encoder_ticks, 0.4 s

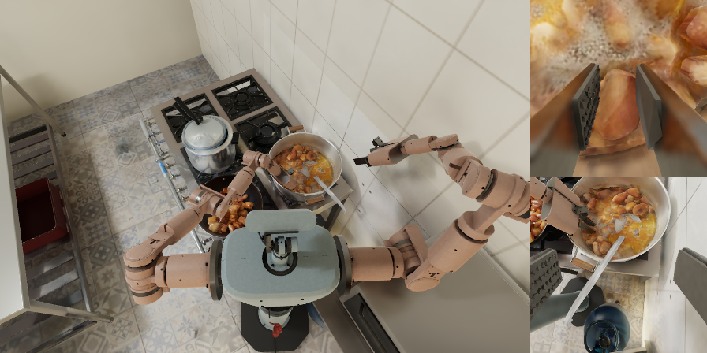R joints 74 82 61 111 47 50 -92, 417 -356 466, 42 38 -83, 55 -83 -10, 82. L joints -141 -114 -72 29 -17 -65 -153, 527 -103 80, 16 -40 -90, -80 -58 12, 24. Camera -199 32 1391, 51 0 -86, -3 -100 -2
2885,2982,2745,3305,2578,2614,1002,82,441,747,1225,2378,1855,1308,311,24

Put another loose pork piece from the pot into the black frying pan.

2885,2982,2745,3305,2578,2614,1002,82,444,750,1230,2403,1854,1286,303,19
